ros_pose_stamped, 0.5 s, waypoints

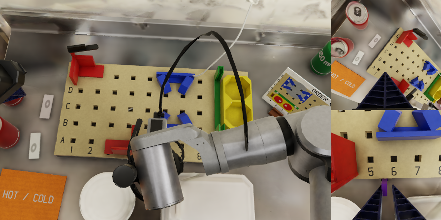R 291 13 52, 26 1 -97, 1 -100 -1, 21. L 392 305 238, 34 -7 -94, 63 -72 28, 0. Camera 149 13 857, 34 -2 -94, 5 -100 3
right_pose: {position: {x: 0.2914, y: 0.0133, z: 0.0521}, orientation: {x: -0.991, y: -0.005, z: -0.130, w: 0.004}}
right_gripper: {position: 0.0212}
left_pose: {position: {x: 0.3921, y: 0.3054, z: 0.2383}, orientation: {x: 0.917, y: 0.359, z: 0.147, w: 0.097}}
left_gripper: {position: 0.0000}

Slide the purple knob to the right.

right_pose: {position: {x: 0.2922, y: 0.0011, z: 0.0505}, orientation: {x: -0.992, y: -0.003, z: -0.130, w: 0.002}}
right_gripper: {position: 0.0220}
left_pose: {position: {x: 0.3921, y: 0.3053, z: 0.2383}, orientation: {x: 0.917, y: 0.359, z: 0.147, w: 0.097}}
